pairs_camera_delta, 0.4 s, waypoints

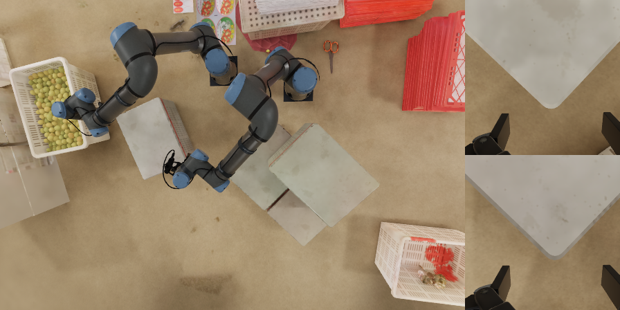R -263 50 1407, -11 -21 97, 39 -91 -16, 87. L -689 -217 1420, 33 -3 94, -39 90 17, 88. Camera 1617, -11 13 -99

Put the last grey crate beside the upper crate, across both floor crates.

R: position x=+3 y=-13 z=+53 rotation rx=+0.0 ry=+0.0 rz=+0.1 grip=+1 | L: position x=+4 y=-7 z=+54 rotation rx=-0.2 ry=+0.1 rz=-0.4 grip=-1
